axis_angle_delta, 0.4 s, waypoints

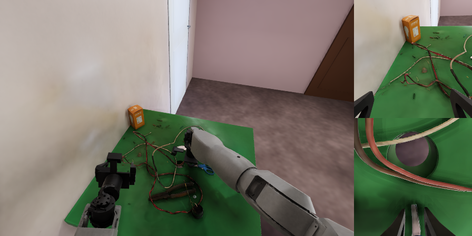R 707 -22 15, 1 -1 -100, 98 -21 1, 22. L 554 275 231, 94 8 -32, 3 -99 -15, 89. Base. Camera 155 58 805, 76 -1 -65, 0 -100 0

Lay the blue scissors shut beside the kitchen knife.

right position: 0.0 0.2 0.2; rotation: -0.28 0.63 0.72 0.6; gripper: 2.4
left position: 0.0 0.0 0.0; rotation: 0.03 -0.04 -1.00 0.4
base: 0.0 0.0 0.0
